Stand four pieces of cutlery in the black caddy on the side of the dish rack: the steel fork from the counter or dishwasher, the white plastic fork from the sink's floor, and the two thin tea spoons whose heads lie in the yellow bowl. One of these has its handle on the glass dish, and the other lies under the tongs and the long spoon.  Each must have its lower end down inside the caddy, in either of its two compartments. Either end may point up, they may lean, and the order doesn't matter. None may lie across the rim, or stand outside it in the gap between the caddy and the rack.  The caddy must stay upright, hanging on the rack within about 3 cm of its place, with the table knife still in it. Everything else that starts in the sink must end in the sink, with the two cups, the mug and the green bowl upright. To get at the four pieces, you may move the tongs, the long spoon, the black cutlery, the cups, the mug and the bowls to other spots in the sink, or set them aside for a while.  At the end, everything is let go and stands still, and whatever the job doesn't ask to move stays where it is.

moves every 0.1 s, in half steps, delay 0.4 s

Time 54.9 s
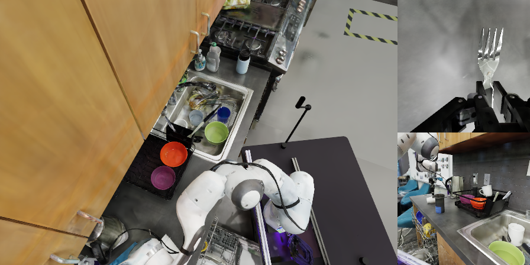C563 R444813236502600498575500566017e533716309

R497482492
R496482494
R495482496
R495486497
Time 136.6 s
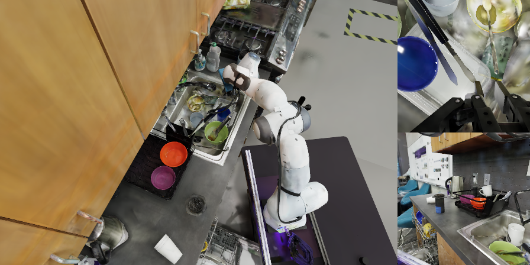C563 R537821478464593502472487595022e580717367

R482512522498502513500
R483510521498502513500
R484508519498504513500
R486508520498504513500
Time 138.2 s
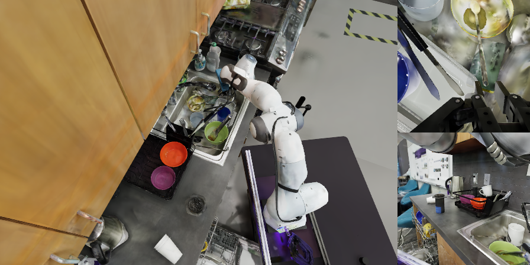C563 R532829484459591502474486596022e579727373

hold
hold
hold
hold
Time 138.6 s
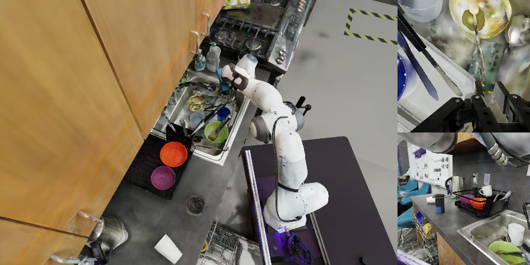C563 R531829485457590501473486595022e580728374

R490510497502496505500
R479522497503492513500
R470534497503490517500
R470542498504490520500
R469544505504490520500
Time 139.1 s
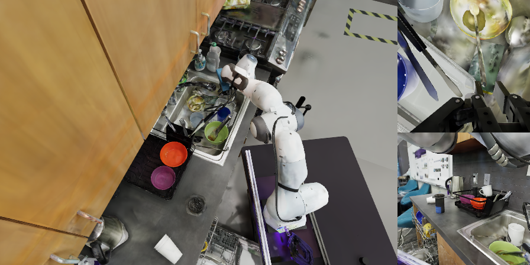C563 R531829485457590501473486595022e580728374

R469542509506490519500
R477530511506494514500
R480526513505498509500
R482524514
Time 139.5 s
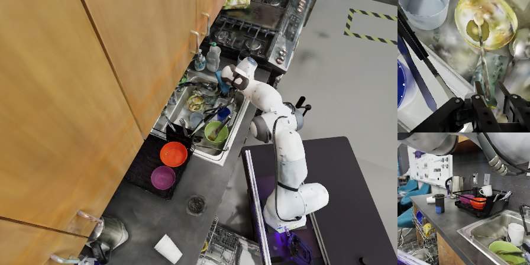C563 R527834483450587498468484593022e580731375

R487516514
R488518512
R488518510
R490516511
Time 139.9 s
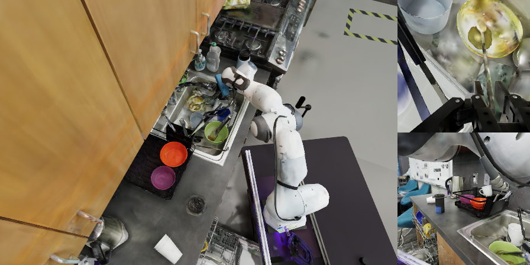C563 R523839482444583496466481592022e582735377

R488518510
R488518510
R488518510
R488518510
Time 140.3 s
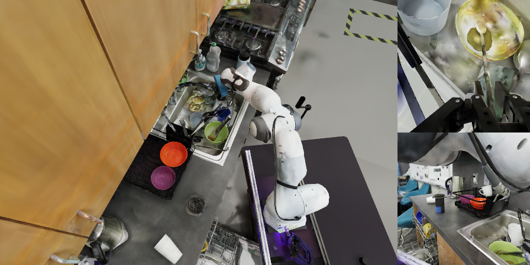C563 R522841483444583496465481592022e581738378

R491516509
R491512509505502498500
R493510510505502498500
R494506508
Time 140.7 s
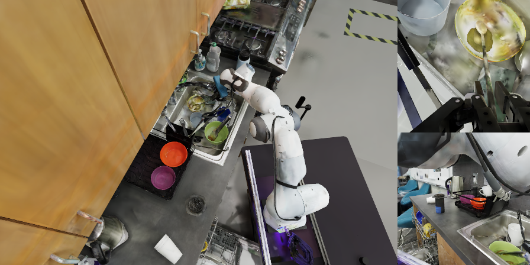C563 R521842483443582496465481592022e581739378

R496506509
R496506509
R496506507
R497506505
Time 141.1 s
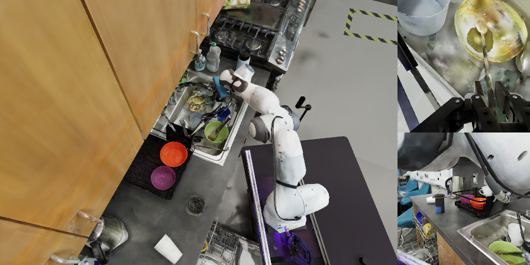C563 R520843483443582496465480592022e581740379

R498504504
hold
hold
hold
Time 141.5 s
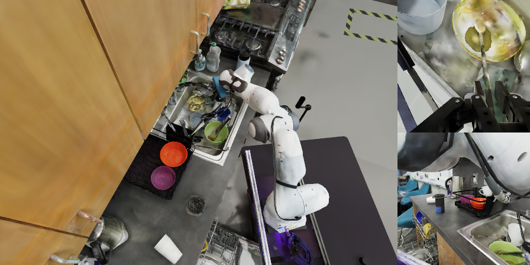C563 R520844484443582498466479592022e580740379

hold
R501498498498502499477
R501498498498502499477
R501498498498502499480
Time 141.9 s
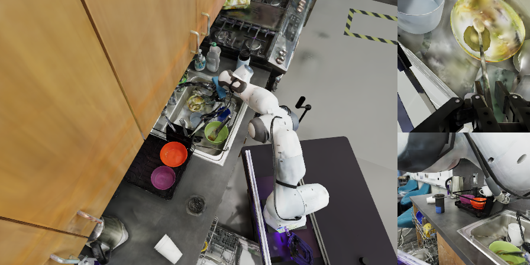C563 R519844484444583499466478591022e580741379

R503500499498502499490
R503500499498500499491
R503500499498500499491
R503500499498500499491
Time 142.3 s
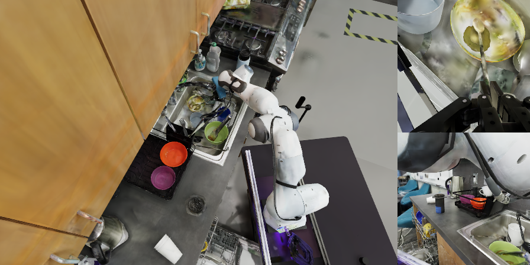C563 R519844484444583499466478592009e580741379

hold
hold
hold
hold
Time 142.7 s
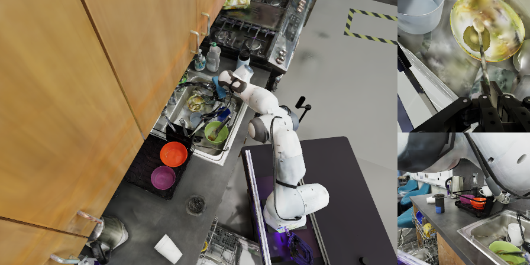C563 R519844484444583499466479592008e580741379

R507490495500502500491
R514480494500504500491
R523468489501506498491
R529458485501508498491
R536450477501510498491
R538444472500512496491
R542442469500514496491
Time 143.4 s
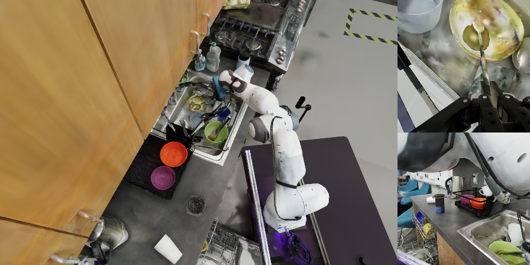C563 R520844484444583499467479592008e580740378

R544442466501514494491
R544436464501514494491
R545430462501516494491
R544424459501516494491
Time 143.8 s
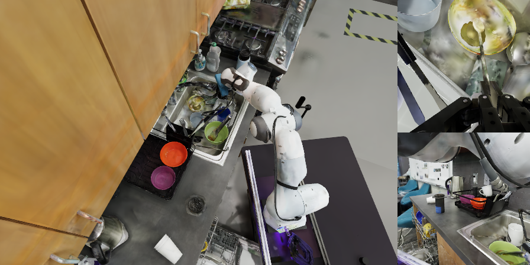C563 R524838485445584501471479593008e581734377

R544422459502516492491
R544420457502514492491
R544422457503514490491
R532446462502510492491
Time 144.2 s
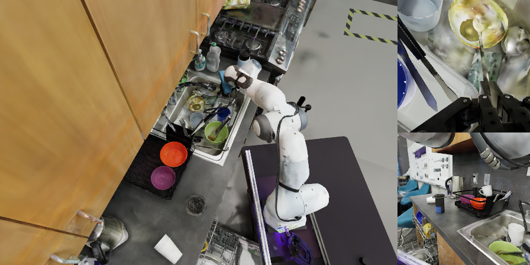C563 R530829483448585505476480595008e583725373

R521470466501506494491
R512492470503504495491
R507504477
R505506480
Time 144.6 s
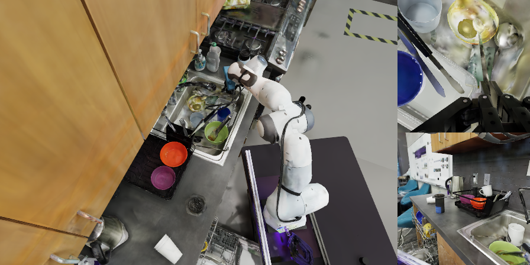C563 R536819482450586508482480596008e584716367

R502504483
R501498485
R501496489
R503494495
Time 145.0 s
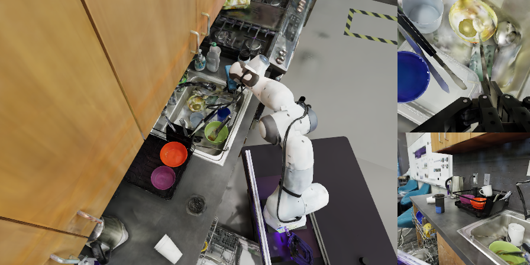C563 R538815479451587510485480597008e584711364

R504496497
hold
hold
R500504504
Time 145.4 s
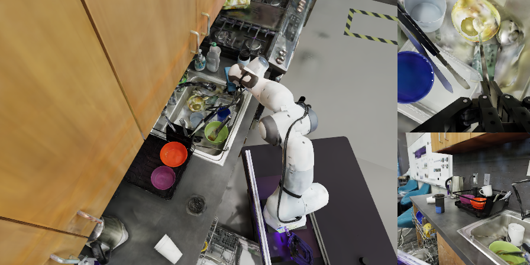C563 R538815477452587511485480597008e584710363

R500504504
R500504504
R500504504
R500504504
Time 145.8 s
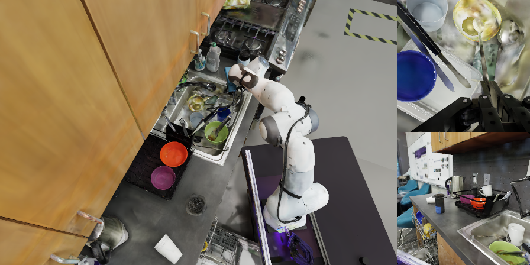C563 R538815477453587511485479597008e584709362

R500504504
R500504504
R498502504
R497502505
R496500505
R496500505
R496498505
R497498505
R498498504
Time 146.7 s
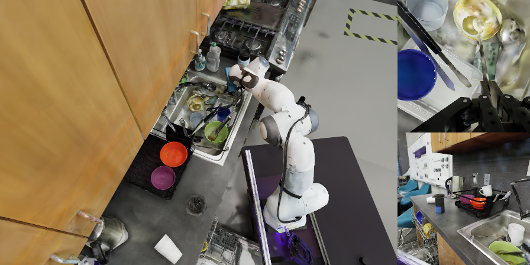C563 R539815477453587511485480597008e584709362

hold
hold
hold
hold
R501470462504490493491
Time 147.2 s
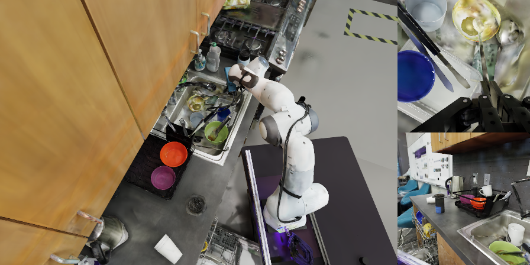C563 R538815477453587511485479597008e584709362

R500440427510482485491
R493404396514476480491
R487378373516476477491
R494400390512482484491
R497400389511486483491
R501402389511486483491
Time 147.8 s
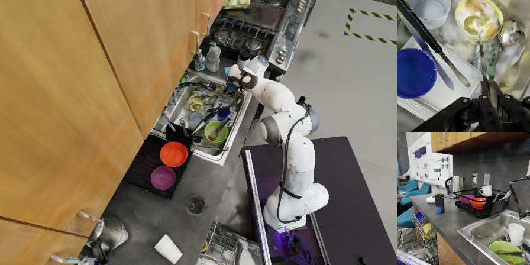C563 R538813475455589511479478595008e584707360

R494392386512484479491
R483380380514484480491
R474372376513484482491
R473372373511484483491
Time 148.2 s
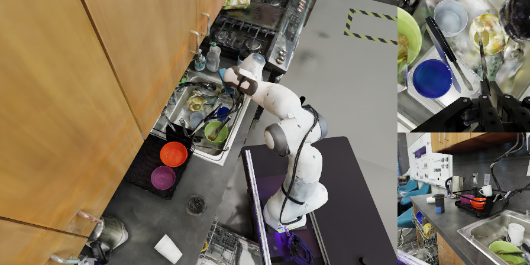C563 R533797463462592513466473590008e584696346

R471378372509484482491
R471384374509484482491
R465394371509484482491
R459400371508484484491
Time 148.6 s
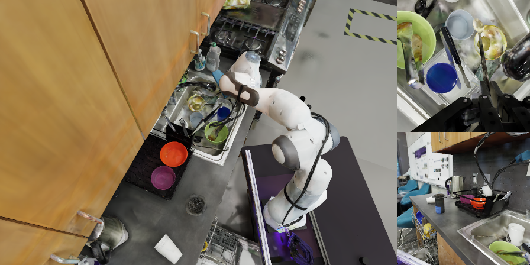C563 R528779451470594518454470584008e587687332

R462422377507486486491
R467442386506488487491
R472458395503490488491
R486478420502494492491
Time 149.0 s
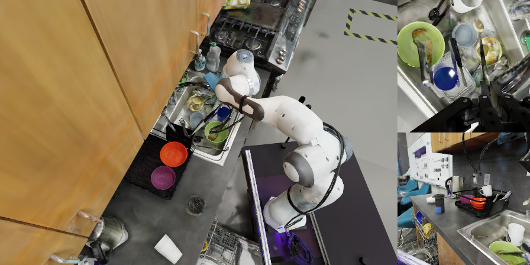C563 R521760437477595522444469576008e591683318

R486494420501496494491
R484506414501496494491
R480510405502496492491
R478526400501496494491
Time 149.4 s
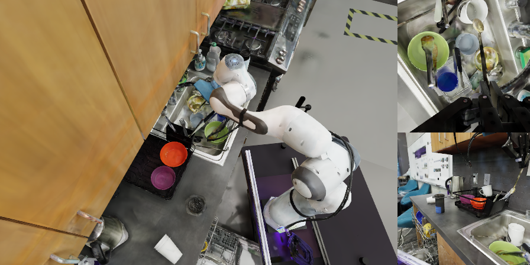C563 R513749423481595525436469570008e595681309

R480538401501496494491
R486556420
R492566440
R492572458
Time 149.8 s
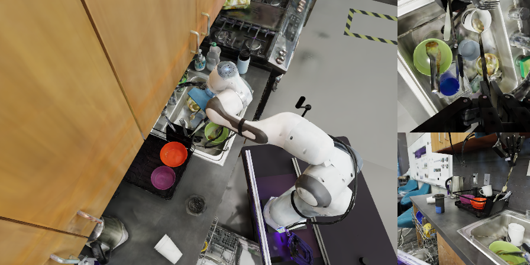C563 R508749415483595526433470568008e596681305

R493574470
R491574473
R486574475
R483576476
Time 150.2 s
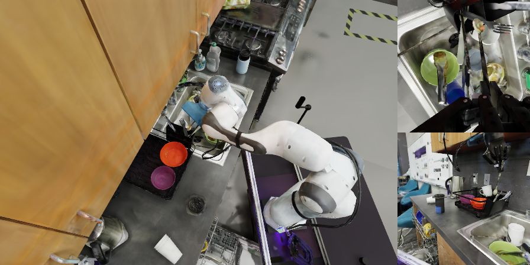C563 R503754404486595526431472566008e597681301

R483576476
R487562480
R493546483
R497528487
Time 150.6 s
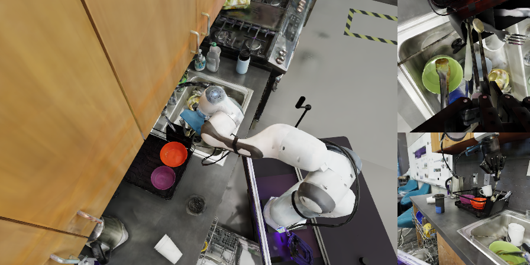C563 R501766400486595526431471566008e595681302

R501516489
R503510490499502502516
R504508491499502502516
R504508491499502502516
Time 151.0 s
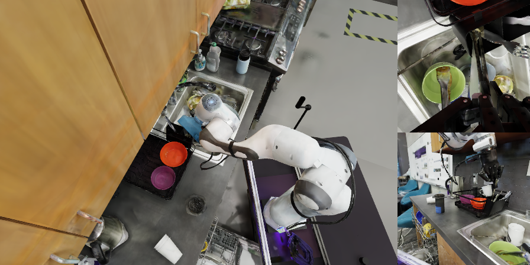C563 R498774398486595526430472566008e593681304

R504508491499502502508
R504508491
R504508491
R504504491
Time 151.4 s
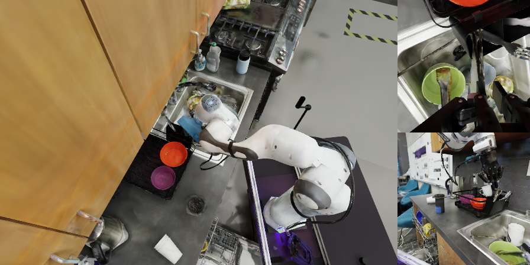C563 R498775398486595526431472566017e593681304

R504500495
R505496498
R505496498
R504496497
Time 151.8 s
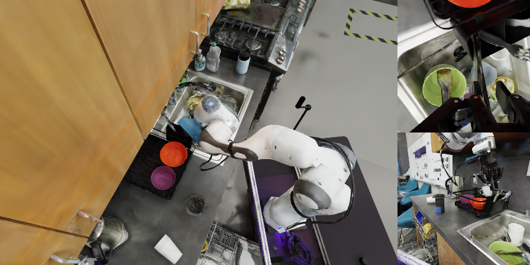C563 R498776398486595526431471567025e593681304

R511472496
R521448494
R534422490498500499535
R544406484496498498535
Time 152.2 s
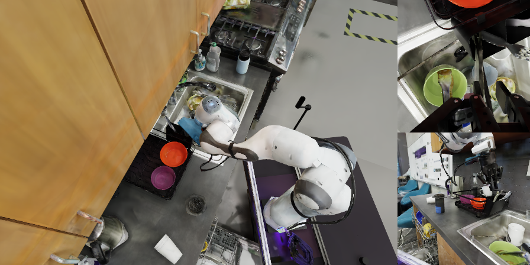C563 R498776397485595526431471567025e593681304

R550394476496498498532
R553390470496496498522
R537422476496496498514
R520454481494496499500
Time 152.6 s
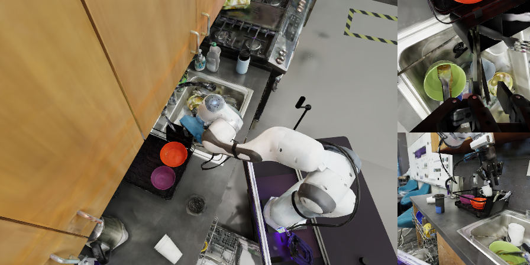C563 R500771398485595528432470567027e595681301

R505484489494496499500
R498502495493496496500
R496508498493494496500
R496506498493494496500
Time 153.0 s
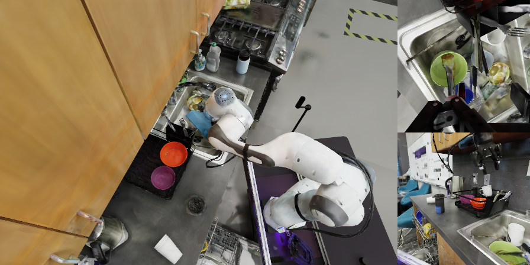C563 R508755395485595529433469567059e603681292

R496504500495496497500
R494500504
R495496506
R497496505
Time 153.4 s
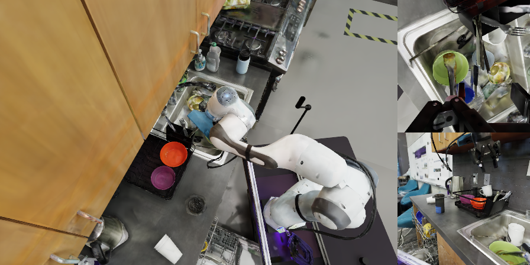C563 R509754393485595528432470567060e604682291

R498498504
hold
hold
hold
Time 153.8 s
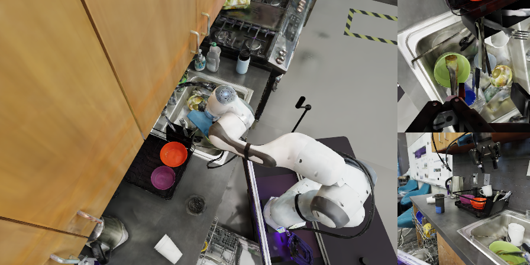C563 R509754393485596526431472567060e603681292

hold
hold
hold
hold
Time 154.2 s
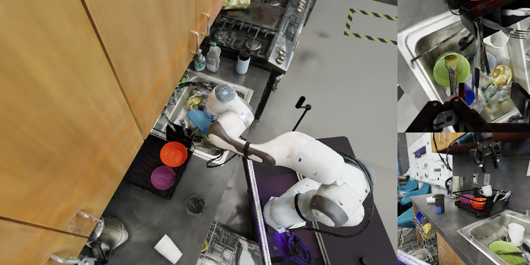C563 R508754394485596526431472567060e603681292

hold
hold
hold
hold
hold
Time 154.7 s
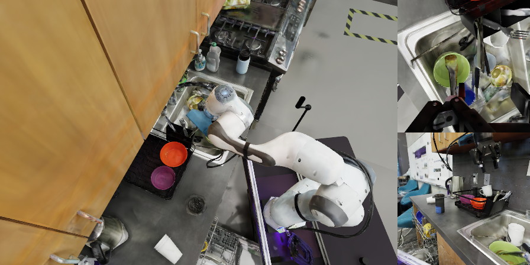C563 R508754394486596526431472567060e603681292

hold
hold
hold
